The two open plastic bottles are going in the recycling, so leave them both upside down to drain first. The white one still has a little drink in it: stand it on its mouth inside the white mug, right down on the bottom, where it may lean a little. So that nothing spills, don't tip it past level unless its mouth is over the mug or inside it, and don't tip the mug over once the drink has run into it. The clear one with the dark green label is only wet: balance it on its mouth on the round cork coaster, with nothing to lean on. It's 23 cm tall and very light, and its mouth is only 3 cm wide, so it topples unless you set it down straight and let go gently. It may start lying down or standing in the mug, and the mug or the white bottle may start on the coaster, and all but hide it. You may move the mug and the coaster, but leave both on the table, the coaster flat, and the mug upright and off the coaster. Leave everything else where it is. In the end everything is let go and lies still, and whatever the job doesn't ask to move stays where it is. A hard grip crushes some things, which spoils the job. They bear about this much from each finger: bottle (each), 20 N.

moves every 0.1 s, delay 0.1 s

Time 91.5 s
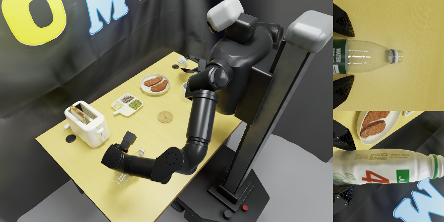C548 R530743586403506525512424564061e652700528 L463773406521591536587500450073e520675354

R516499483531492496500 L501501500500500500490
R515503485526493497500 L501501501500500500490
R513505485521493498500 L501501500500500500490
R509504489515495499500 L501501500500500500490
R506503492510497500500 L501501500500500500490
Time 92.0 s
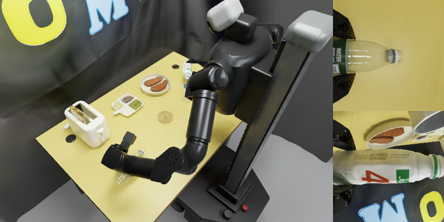C548 R537744578401503513501403523061e657697529 L463773406521591537587500450061e520675354

R503502494504499500500 L501491500500500500490
R501501497 L500481500500500500495
L499467500500500500495
L499459500500500500495
L499465500501500501505
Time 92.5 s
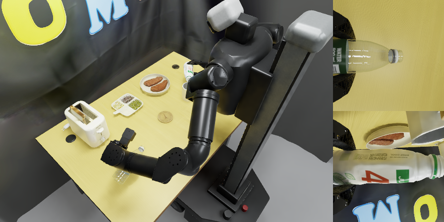C548 R538745576401502512500402517061e658696529 L464762406522591536587499450059e522672352

L499474500
L500487499
L499495501
L501499500
hold
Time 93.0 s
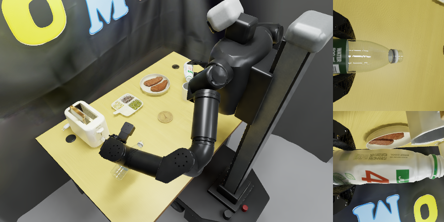C548 R538745576401502512500402517061e659696529 L463756406521591537587500450059e525670350

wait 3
R500496501504500500500 L502499505500503502500
R500492501508500500500 L503499510500505505500
R500483501514499500500 L506499520500509509500
R500477501518499500500 L510499526500511512500
R500469498523500500500 L514497535501515515500
R500466493527500500500 L517497539501518517500
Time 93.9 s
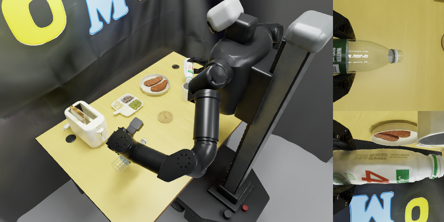C548 R538736577401500512499401489061e663693527 L466755416510594534576515437059e529671349

R500464486528499500500 L519495541502520519500
R499465484529499499500 L520495541502520519500
R499468479529499499500 L521495540502519519500
R499471476528500499500 L521494541502519519500
R499475472528500500500 L522494540501519519500
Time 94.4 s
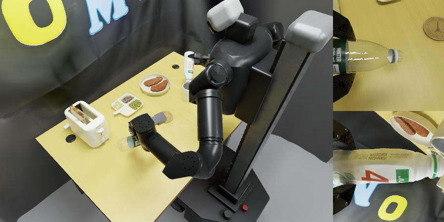C548 R537720569401496510497420440061e671689521 L473753436487593536541538417059e534671348

R499478469528500500500 L522493540501520520500
R500484466528500499500 L523494539502520520500
R499488462528499499500 L523494538502519520500
R499496462526499499500 L524494538502519519500
R499502462525500499500 L524494539502519519500
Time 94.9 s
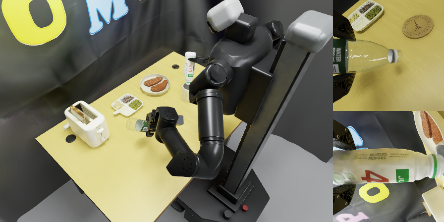C548 R537711553401492506497462408061e674688512 L482749455466583545494546411059e536673349

R499511465523500499500 L522494538501520520500
R499516468520500499500 L523494538502520520500
R499526476515500499500 L523494538502519521500
R499531480512500500500 L523496537501519520500
R499534488508500499500 L523497536501519520500
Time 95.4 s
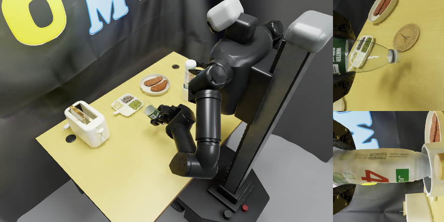C548 R537718539400491504497494400061e672691504 L489746471455567558452537420059e535677352

R499533493504500499500 L521497535500519521500
R499526497 L521499534500519521500
R499522497e491507505 L520499534500519521500e494517514
R499516498e494505507 L518501528500516517500e495515513
R499514499 L514500524500513514500
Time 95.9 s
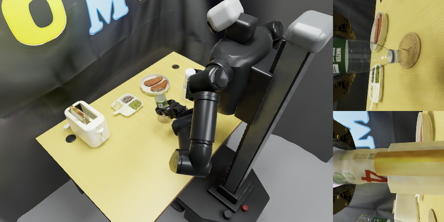C548 R537731536400491503497500400061e666697502 L499743488454549574419511442059e532684357

R499510500 L509501517500509511500
R499509499 L507502512500506507500
R499505499 L504502506500503503500
R499503499 L501501502
R500502498
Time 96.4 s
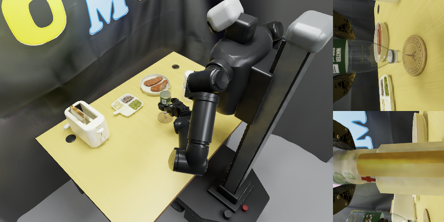C548 R537734537400491503497500400061e665698503 L502743495457542580412500452059e530688361

R500502498
R500502499
R500502499
R500502499
R500502499
R500502499
R500502499
R500502499
R500502499
hold
L501507500
L502515500500500499500
L502517500
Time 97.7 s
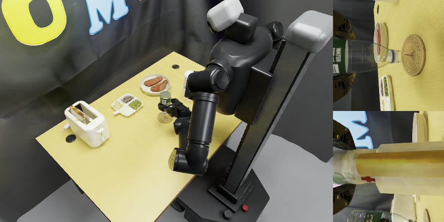C548 R536734537400491503497500400061e664698503 L503745495457542580412500453059e530688361

L500513500
L500509500
L500508500
L500504500
hold
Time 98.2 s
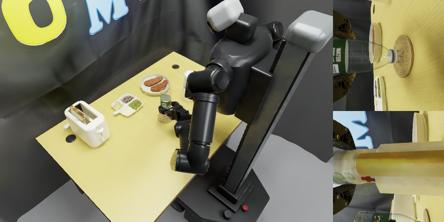C548 R536734537400491503497500400061e664698503 L503750495457542580412500453059e532690362

hold
hold
R500501499500500500514 L501501499500499500514
R501501499 L501501499500499500505
R501501501500500500505 L501501499500500500506
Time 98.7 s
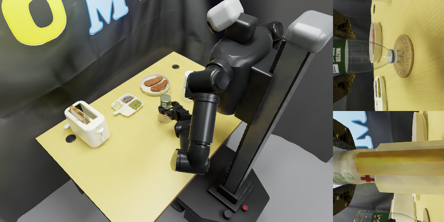C548 R537736536400492503497499400070e664698502 L503750495457542580412500452066e532690362

R500494503
R499494503501501501504 L500500499500500500506
R500495502 L500499500500500500506
R507497501500500501522e506495507 L503496495500500500524
R513499501500500500519e509493507 L506493490500500500522
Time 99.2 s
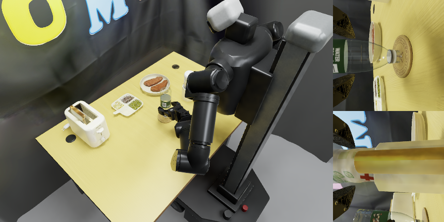C548 R537734536400491503497500400076e665698502 L503750494457542580412500452073e532689361

R525502499500500499514 L511487480500500500516
R535499498500500500506 L515482472500500500507
R538498498 L517480470
R537498499 L517480471
R528497499 L513484479
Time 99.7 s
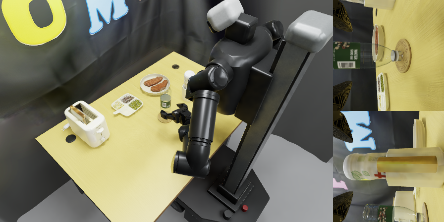C548 R551733536401490503497500400093e672692504 L509743483456542579412500452092e530679354

R519497499 L510489486
R509497499 L504493493e490490497
R503499500 L502497498e492496500
hold
hold
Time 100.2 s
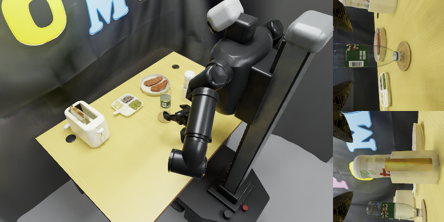C548 R558732536400491503497500400093e676688504 L512739478457543580412500452092e526672350

hold
hold
hold
hold
hold
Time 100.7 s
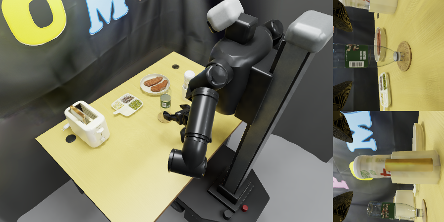C548 R558732536400491503497500400093e676688504 L512739478457542580412500452092e526672350

hold
hold
hold
hold
hold
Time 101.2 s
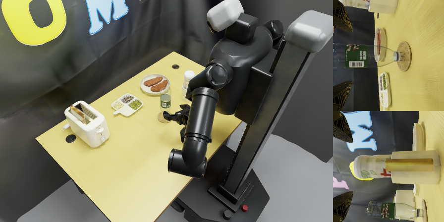C548 R558732536400491503497500400093e676688504 L512739478457542580412500452092e526672350

hold
hold
hold
hold
hold
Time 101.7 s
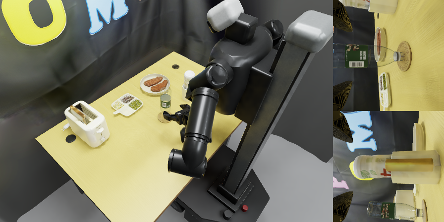C548 R558732536400491503497500400093e676688504 L512739478457542580412500452092e526672350

done
